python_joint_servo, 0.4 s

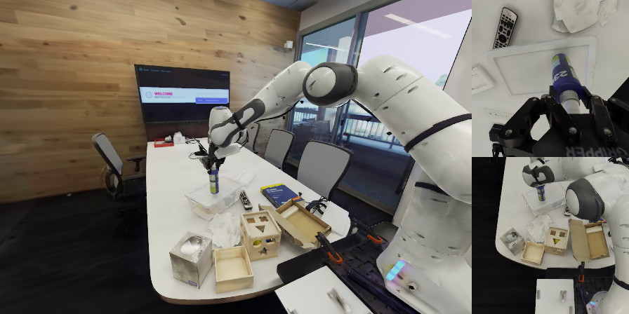R joints 21 49 6 -80 -12 141 13, 716 334 270, 23 4 -97, -32 95 -4, 49. Camera -106 577 656, 86 -39 -34, -41 -91 2
arm.servo_j([0.372, 0.852, 0.096, -1.389, -0.215, 2.460, 0.223])
arm.gripper.move(0.049)

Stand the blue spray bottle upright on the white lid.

arm.servo_j([0.297, 0.981, 0.138, -1.121, -0.167, 2.307, 0.085])
arm.gripper.move(0.035)
